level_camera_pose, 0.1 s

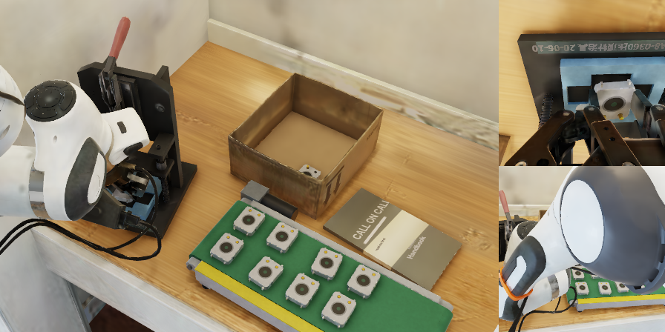R -224 844 709, 9 94 34, -95 -2 30, 38. Camera 899, 0 74 67, 100 0 0
R444711427509594534405498530038

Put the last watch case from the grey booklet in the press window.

R444712427509593535405498530020
